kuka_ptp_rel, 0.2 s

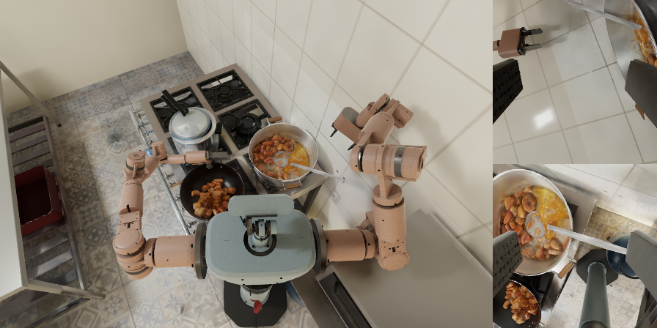R joints 61 107 51 92 43 66 0, 448 -374 456, 25 3 -97, -65 -73 -19, 82. L joints -157 -76 22 24 -24 84 -124, 515 126 264, -1 -100 7, 41 -7 -91, 82. Camera -199 32 1391, 51 0 -86, -3 -100 -2

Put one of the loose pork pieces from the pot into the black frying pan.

L: PTP_REL {A1 1.61, A2 1.38, A3 -5.06, A4 7.70, A5 -2.14, A6 -10.51, A7 -1.80}
